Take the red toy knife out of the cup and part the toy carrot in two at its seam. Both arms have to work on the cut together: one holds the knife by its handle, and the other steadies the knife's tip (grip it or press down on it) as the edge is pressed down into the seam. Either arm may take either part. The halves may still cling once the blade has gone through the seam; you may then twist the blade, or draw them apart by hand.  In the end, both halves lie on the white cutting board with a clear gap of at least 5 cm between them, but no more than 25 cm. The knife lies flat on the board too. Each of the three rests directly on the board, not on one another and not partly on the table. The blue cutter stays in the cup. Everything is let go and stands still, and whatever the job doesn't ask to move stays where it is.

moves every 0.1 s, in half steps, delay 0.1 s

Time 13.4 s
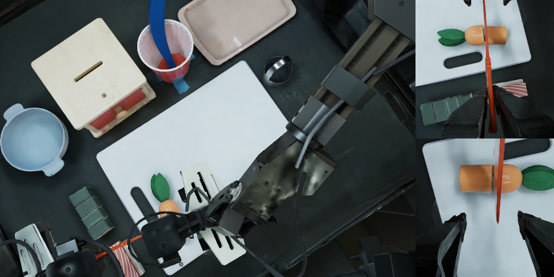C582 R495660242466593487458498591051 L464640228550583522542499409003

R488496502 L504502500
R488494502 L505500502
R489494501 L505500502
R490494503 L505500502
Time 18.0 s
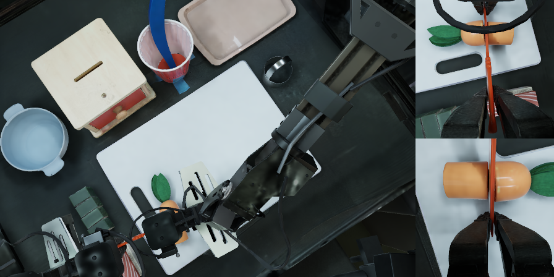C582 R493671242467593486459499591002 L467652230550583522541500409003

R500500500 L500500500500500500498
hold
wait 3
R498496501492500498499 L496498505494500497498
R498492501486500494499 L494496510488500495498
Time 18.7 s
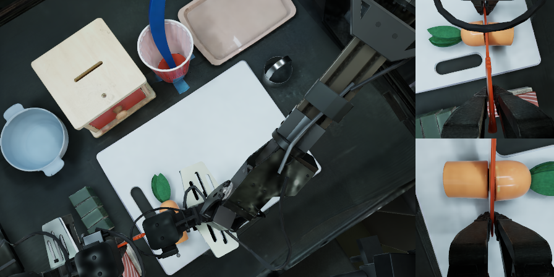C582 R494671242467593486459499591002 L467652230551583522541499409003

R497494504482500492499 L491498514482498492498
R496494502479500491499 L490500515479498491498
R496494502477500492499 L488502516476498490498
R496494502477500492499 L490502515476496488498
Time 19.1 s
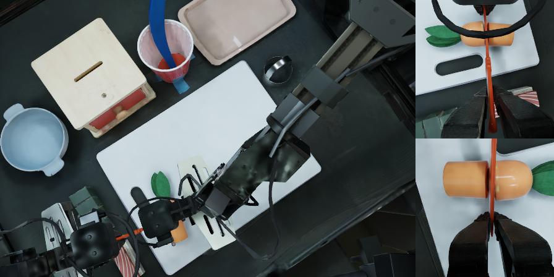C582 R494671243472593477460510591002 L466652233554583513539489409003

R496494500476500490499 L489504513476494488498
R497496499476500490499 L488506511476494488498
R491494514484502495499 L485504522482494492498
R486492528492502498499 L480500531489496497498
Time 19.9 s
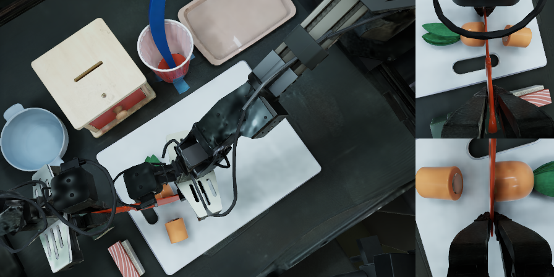C582 R490671251478591464461525588002 L461652243560580502539473412003

R492494518 L487502518
R494496514 L488502516
R493494513 L487504514
R493496513 L490504515
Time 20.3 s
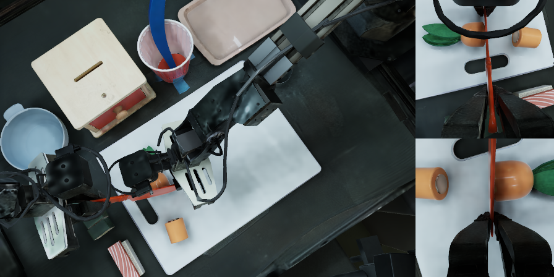C582 R488670255478591464461525588002 L459651247560580502540473412003

R495496512 L490502512
R495496512 L490504512
R495494512 L490504512
R497496506 L492502506
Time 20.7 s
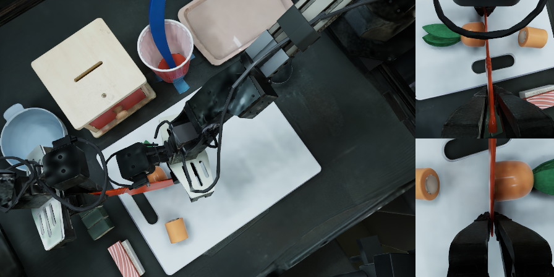C582 R487670258478591464461526588002 L458652250560580502540473412003

R498494501 L494502501
R501494497 L496502497
R501494497 L496504497
R501494497 L496504497
R501494497 L497504495
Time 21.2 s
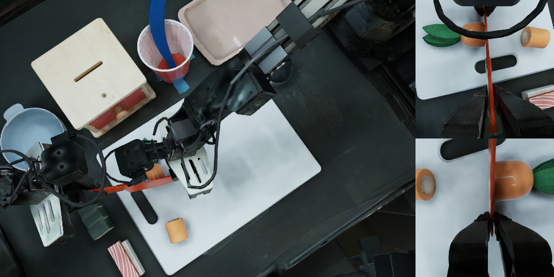C582 R486670259478591464461526588002 L458652251560580502540473412003

R501494497 L496502497
R501496497 L496504497
R499496498 L496502497
R499496498 L496502497
R499496498 L496504497
L498504496
L499504498
L499504498
hold
R499498498498500501519
R499498498498500501519
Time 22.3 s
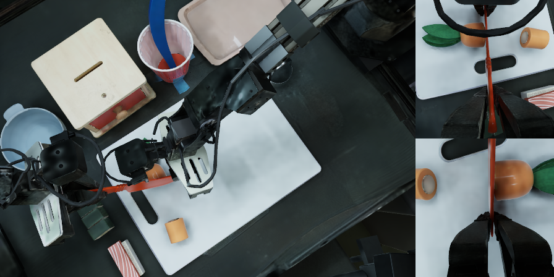C582 R486670259478590463461526588004 L457652251560580502540472413003

R500500500500500500514
R501508502 L503496501
R501508502 L504494500
R501508502 L504496500
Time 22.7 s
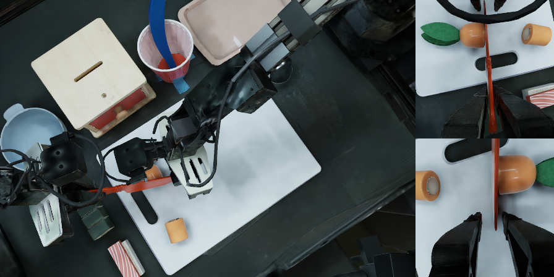C582 R486669258477590462462527588020 L457652250559581502541472413003

R501508502 L504496500
R514494509 L504496498
R529478516 L504496500
R545458524 L519496497499502498498
R553444526 L534494495500502496498
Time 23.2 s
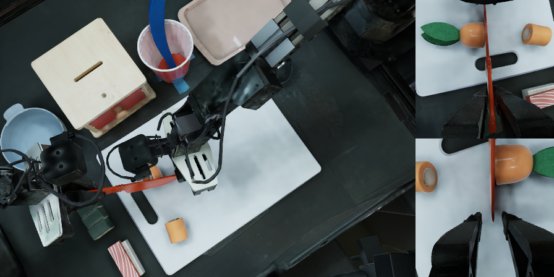C582 R489668261478590463461526588020 L457652250559581502541472413003

R558444528 L544494492499504494498
R561452533 L560498502499504489498
R562462539 L575502509497506486498
R562466544 L585504514497506481498
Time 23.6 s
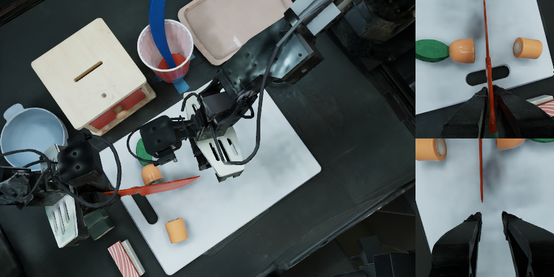C582 R499659266477590463461527588020 L465652250563578499538469413003

R544480531 L560502511497504486498
R544482531 L559502514497504486498
R551482536 L569502519496506484498
R559476543 L581506520494508480498
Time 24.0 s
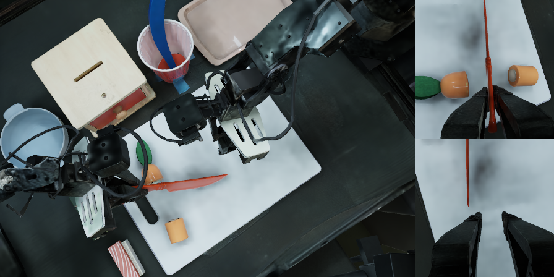C582 R507654272477590463461527588020 L476654253569572496532464412003

R544484531 L561502513496506484498
R545486533 L564500513496506484498
R552486538 L572500516497506481498
R559480543 L583502519496508480498
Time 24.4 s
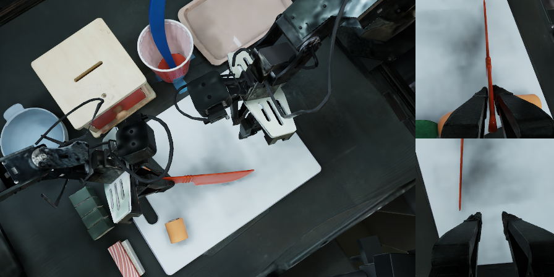C582 R515649279477590462461527588020 L488656256575566492526459413003

R544488531 L563500512496506484498
R545488533 L558508510497508481498
R547488534 L555514509496508480498
R546488534 L553516510496508480498
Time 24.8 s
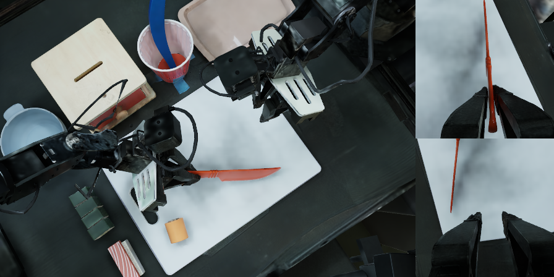C582 R523644285476589462461527588020 L498659259580558487519455413003

R541494530 L546510509497506481498
R529500521 L532502508498504488498
R523504517 L522500507499504489498
R522504515 L519500506502504490498
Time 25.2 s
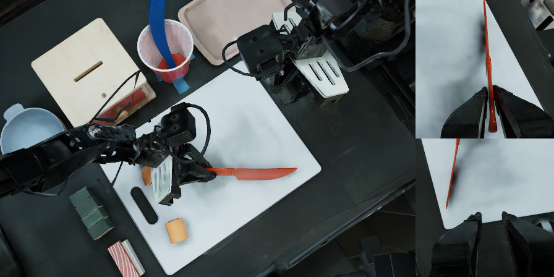C582 R529641290476589462461527588020 L505663260584551483513451414003

R519504515 L514502504501502493498
R518506513 L512500505501502493498
R516508512 L509502504502502495498
R512506510 L506502503
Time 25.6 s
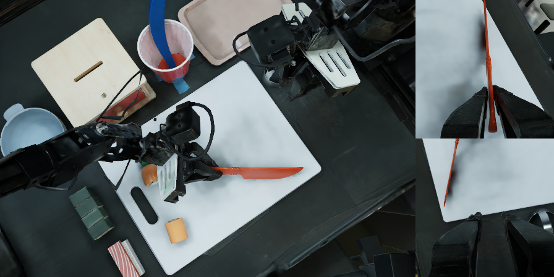C582 R532640292476589462461527588020 L508664260586548482510450414003

R506508503 L504506503
R503510501 L503510501
R503512501 L500508500
R500512500
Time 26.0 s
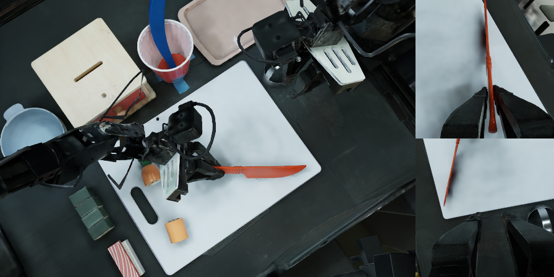C582 R533639293476589462460527588020 L509666261587547482509449414004

R500514500
R500512500
R502508499
hold
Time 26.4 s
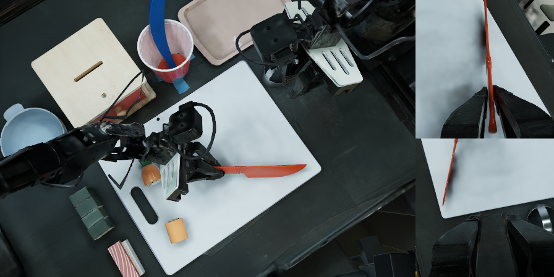C582 R533640293477590463461527588020 L509666261587547482509449414003

hold
hold
hold
hold
L500498500499500498540
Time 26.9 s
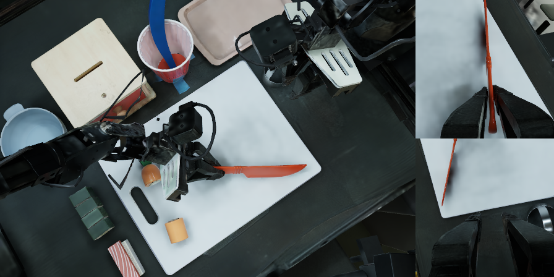C582 R534641293477590463461527588020 L509666261586547482509450414003

L500498500499500498540
L499498498499500498540
L499498498499500498523
L500498500499500498510
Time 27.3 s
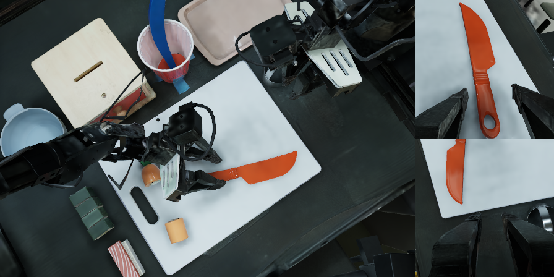C582 R534641293477590463461527588020 L508666261586547482509450414049

hold
hold
hold
hold
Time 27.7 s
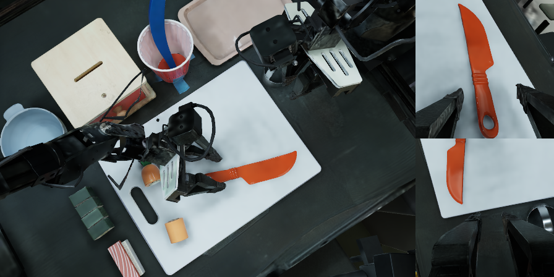C582 R534641293477590463461527588020 L508666261587547481508450414055

L501492506
L501484511
L499462514
L499438519
L491402514
L483380502
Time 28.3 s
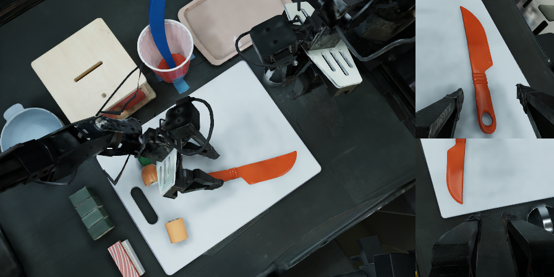C582 R534641293477590463461527588020 L507662262586548481510448415055

L481392499
L482416496
L488454495
L495476498
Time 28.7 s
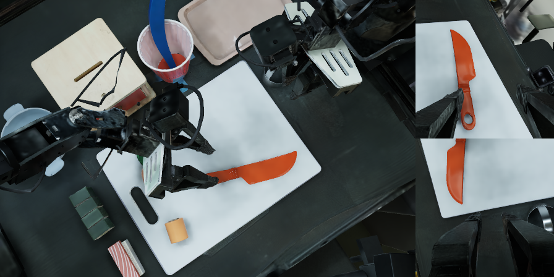C582 R534641293477590463461527588020 L504646262587546482509450414055

L497490499
L500490500
L501488502
L501490502
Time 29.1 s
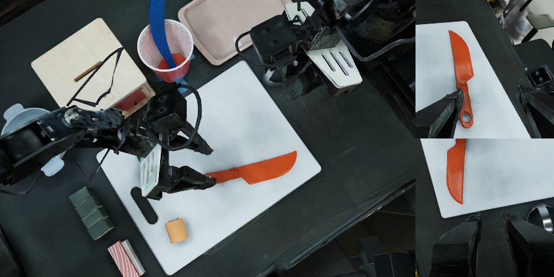C582 R534641293477590463461527588020 L504645262586547481509450414055

L501492502
L501496502
L501496502
hold
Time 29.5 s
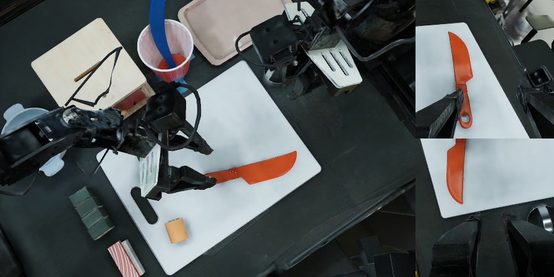C582 R534641293477590463461527588020 L504644262587546482509450414055

hold
hold
hold
hold
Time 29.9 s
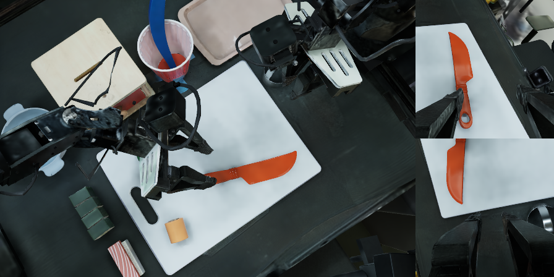C582 R534641293477590463461527588020 L504644262587546482509450414055

hold
hold
hold
hold
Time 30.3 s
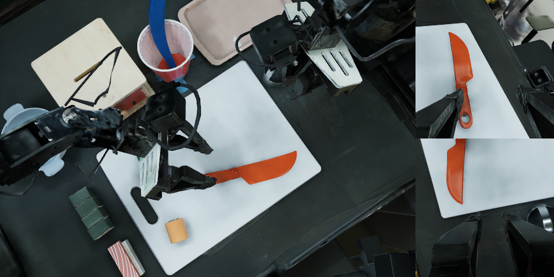C582 R534641293477590463461527588020 L504644262587546482509450414055

hold
hold
hold
hold
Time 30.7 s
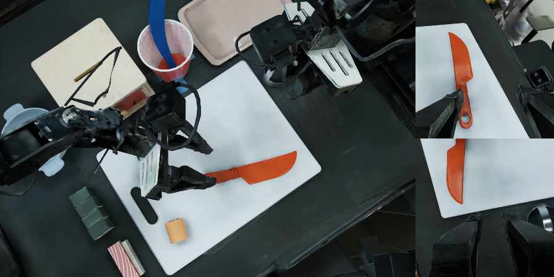C582 R534641293477590463461527588020 L504644262587546482509450414055

done
